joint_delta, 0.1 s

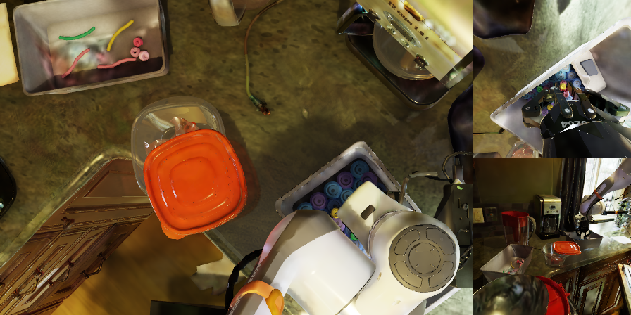R joints -18 6 -19 -135 4 142 -135, 402 -310 39, -1 0 -100, -100 -8 1, 29. Camera 468 -213 999, 5 16 -99, 6 -99 -16

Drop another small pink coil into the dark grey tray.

R500506500507503499498471
